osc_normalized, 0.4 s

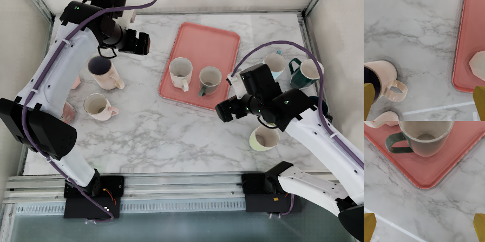R 248 -167 151, 43 23 -87, 48 -88 0, 92. L 419 167 219, 43 -8 -90, -18 -98 0, 92. Camera -34 7 810, 32 -1 -95, -2 -100 0

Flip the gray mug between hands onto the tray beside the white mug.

[0.003, 0.001, 0.006, 0.003, 0.000, 0.000, -1.00, 0.000, 0.000, 0.000, 0.000, 0.000, 0.000, -1.00]
